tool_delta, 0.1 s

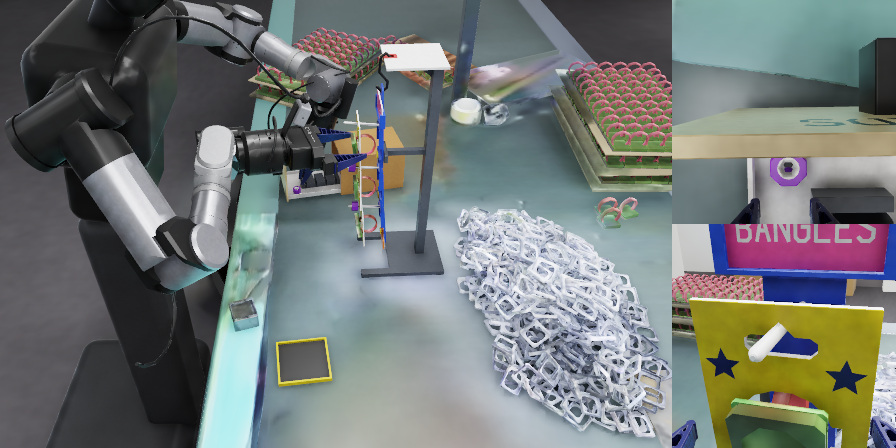R 34 645 1054, 95 2 31, 31 1 -95, 84. L -101 908 1311, -33 94 -7, -20 0 98, 26. Camera 962, -1 63 78, 100 1 0

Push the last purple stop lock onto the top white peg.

R500500500500500500499 L501501512500500500499
